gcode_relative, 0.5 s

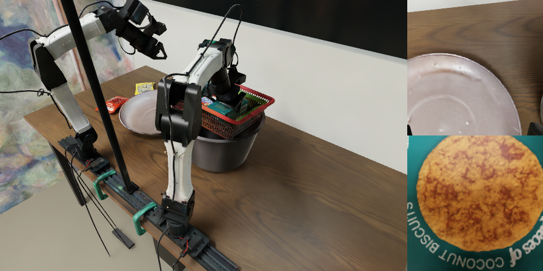R 371 -152 263, 40 -1 -92, -1 -100 1, 88. L 370 182 362, 72 -9 -69, -12 -99 0, 59. Camera -283 -571 759, 60 48 -64, 63 -77 1

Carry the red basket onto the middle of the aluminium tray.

T1 G91 G1 X-0.4 Y-0.8 Z28.5 A0.5 B0.3 C0.0 S89.4
T2 G91 G1 X13.9 Y-18.6 Z-5.2 A-2.6 B1.6 C1.6 S60.3
